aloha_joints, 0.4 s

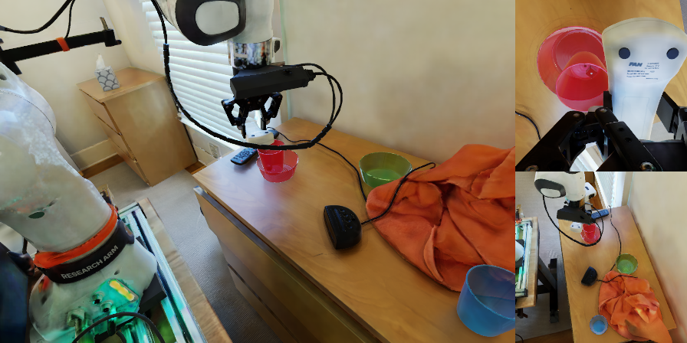R joints -4 -12 9 -153 19 140 -82, 399 62 164, -3 16 -99, -95 31 8, 47. Camera 115 -424 464, 39 69 -61, 80 -58 -15
[-0.068, -0.217, 0.160, -2.672, 0.335, 2.437, -1.425, 0.53]

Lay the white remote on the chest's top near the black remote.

[0.055, -0.343, 0.161, -2.827, 0.484, 2.491, -1.620, 0.08]
